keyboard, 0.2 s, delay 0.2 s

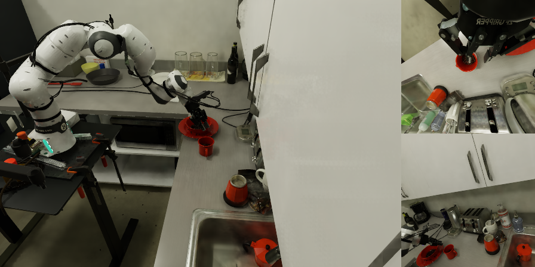R 25 757 1079, 52 73 -45, 49 18 86, 42. Camera 891, 0 60 80, 100 0 0

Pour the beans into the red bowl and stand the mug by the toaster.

> d10 f23 s9 x1
